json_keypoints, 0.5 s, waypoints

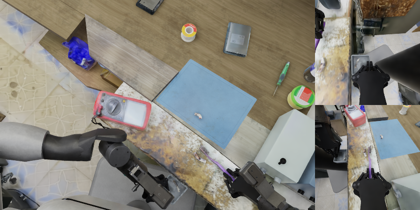R 226 -246 36, 37 61 -70, 85 -53 -2, 9. L 113 -84 -8, -34 -62 -71, -87 49 -2, 4. Camera 154 -49 960, 24 6 -97, 24 -97 0
{"right": {"points": [182.6, -319.3, 120.3, 214.1, -238.6, 36.0, 238.7, -254.0, 35.5]}, "left": {"points": [153.7, -9.3, 77.0, 103.0, -78.4, -7.9, 123.8, -89.9, -7.5]}}

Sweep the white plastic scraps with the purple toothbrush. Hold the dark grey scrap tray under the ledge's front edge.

{"right": {"points": [183.1, -316.9, 113.3, 218.4, -238.7, 28.8, 235.4, -249.3, 28.4]}, "left": {"points": [153.5, -8.5, 75.3, 103.1, -77.7, -9.4, 120.5, -87.6, -9.3]}}
